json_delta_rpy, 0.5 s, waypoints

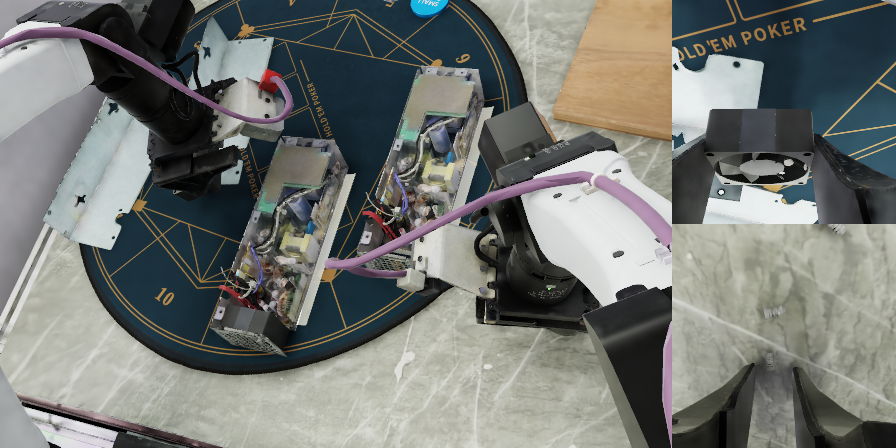R 262 -155 16, -3 26 -97, 100 8 -1, 21. L 400 255 57, 8 -12 -99, -98 -21 -6, 54. Camera 5 -206 701, 42 36 -83, 19 -93 -31

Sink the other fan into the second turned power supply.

{"right": {"grip": 0.23}, "left": {"position": {"x": -29.6, "y": 0.4, "z": 32.7}, "rotation": {"roll": -32.4, "pitch": -12.7, "yaw": 18.5}, "grip": 0.48}}
